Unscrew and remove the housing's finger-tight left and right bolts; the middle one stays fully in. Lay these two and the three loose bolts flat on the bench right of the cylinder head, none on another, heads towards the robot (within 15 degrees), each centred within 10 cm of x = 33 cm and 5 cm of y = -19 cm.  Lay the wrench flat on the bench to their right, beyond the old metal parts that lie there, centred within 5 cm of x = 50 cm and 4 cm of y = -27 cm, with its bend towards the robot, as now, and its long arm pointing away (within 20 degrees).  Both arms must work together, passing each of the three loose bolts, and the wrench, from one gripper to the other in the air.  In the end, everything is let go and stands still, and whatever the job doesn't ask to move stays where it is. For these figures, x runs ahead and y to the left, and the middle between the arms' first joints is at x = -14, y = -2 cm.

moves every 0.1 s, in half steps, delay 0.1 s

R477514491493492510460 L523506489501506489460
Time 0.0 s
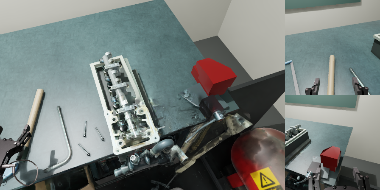C558 R606611328438528573576500565070e630640216 L406640311494525597600502506071e457669197

R456530486488482521460 L543512479502512477460
R429550477479472534460 L569522462505518462460
R414560472473466543474e499486479 L587528453506522454476
R405566466469466547486e500480476 L594532447504524451488
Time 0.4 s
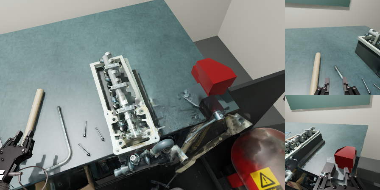C558 R595617324423522560563519575025e629641216 L418642306509522597598482494024e462669193

R406574464466468544494 L594532447504524451500e552486438
R406568460465476545500 L593532449503522448500e551480434
R404560454464482547500 L594540447498520448500
R405554448462492548500e460500450 L594534452496518447500
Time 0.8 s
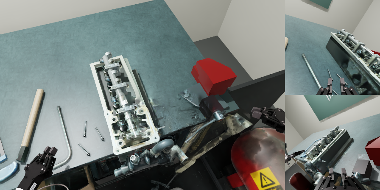C558 R576630316408506539536553576017e626640211 L438647296533510594583450477016e474667183

R405550444458498546500e450492437 L589530456494516446500
R408550436454504545500 L588526460492512447500e553462441
R407544434453508544500 L588526460490510447500e550454437
R408542432451514543500 L590532459483510448500
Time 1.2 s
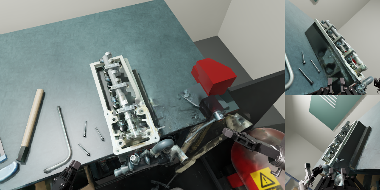C558 R557640305409487541514581556017e614638199 L456652288544498590556422471016e487661174

R411538431449518542500 L589526462482508445500
R413538432447518541500e442410426 L588520464483506443500
R412538434448518539500e464406445 L589520462480506444500e531428431
R417536436453510533500 L591526462477506445500
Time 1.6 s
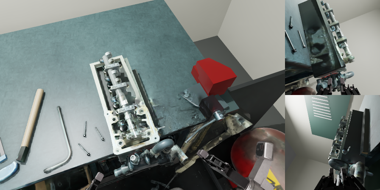C558 R540648293420479557493597525017e598627183 L474655280546489588519404478016e498651165

R427530450458508527500 L594526461477508445500
R434524466466504519500e500474491 L583518480483506456500e513444459
R433520477472498518500e521496503 L573516495487504467500e503462470
R435508491485482508500 L557508511494502484500
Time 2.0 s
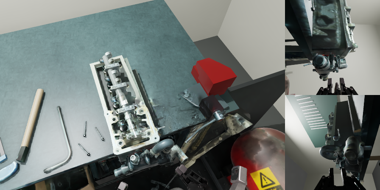C558 R525654284427483566476597499017e594619179 L490659275545485588485401491016e502639156

R443500513496476500500 L545506521496502494500
R470492517503486499500e532544526 L523500517
R494492508e530518516 L507496508e487502494
R497498496 Le485500490
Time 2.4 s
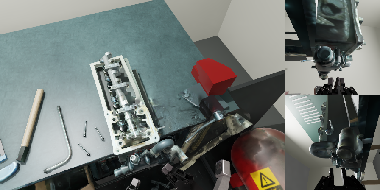C558 R517655285420485559476597492017e598625182 L497660278545485588480402493016e503638155

hold
hold
hold
R499494502493500514500 L498498504505500489500
R500490504489500528500 L497496507509500477500
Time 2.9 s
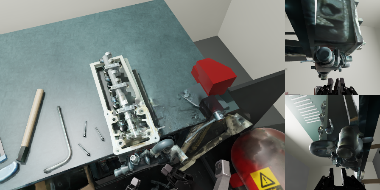C558 R516655285420484558474596491017e600626183 L497660279545483588479403492016e501638154

R498496508486500538500e526540530 L495498511512500470500e461530503
R497500512484500543500e532550540 L495498511513500464500e451534501
R492504507486496544500 L499504511513502464500
R493500510486498544500 L498500514513502464500
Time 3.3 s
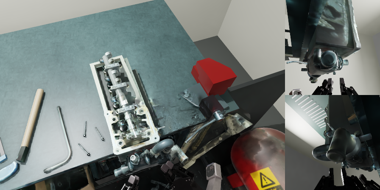C558 R517653287427468561448583481017e603633188 L496659280539467586458411484016e495644156

R494500513486500538500e510544536 L496500514513500468500e460534514
R494500513488500534500e517542539 L496500514511500472500e452530508
R489502508493496519500 L503504512504504486500
R490502511 L499500515
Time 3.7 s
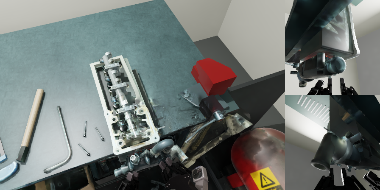C558 R516653290437457564429565474017e604641194 L495659283531453583440423478016e489650159

R496500514 L496498514e460512501
R497500512e519516525 L493500514e448514497
R498500508500502500484e526512525 L500502509499502502484
R496500500503498499484 L498502508499500502486
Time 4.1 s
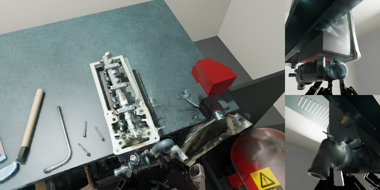C558 R515653292438456565428564474015e605644197 L494658285531452582439424479012e483652159

R497500501502500501488 L495500506502498501492e471504500
R497500501500500500488 L495500506502498501492e471504500
R498500499504500491488 L496500505503498495492
R498500499506500483490 L496500505504498486492
